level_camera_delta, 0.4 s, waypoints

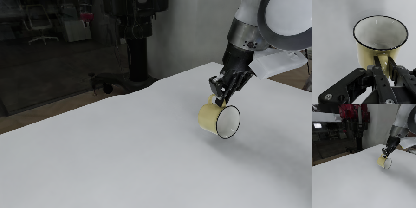R 179 272 455, -11 98 18, -88 -1 -48, 17. Camera 421, -1 52 85, 100 2 0

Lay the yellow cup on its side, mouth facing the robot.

R509512498517483510483
